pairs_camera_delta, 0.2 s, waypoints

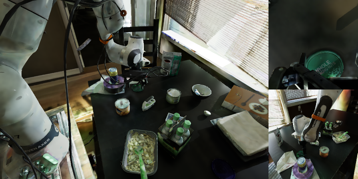R 8 -11 946, 0 77 63, -98 -12 15, 88. Camera 641, -1 -76 -65

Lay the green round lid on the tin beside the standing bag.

position x=+6 y=+4 z=+6 rotation rx=+0.7 ry=+0.0 rz=-0.9 grip=-1
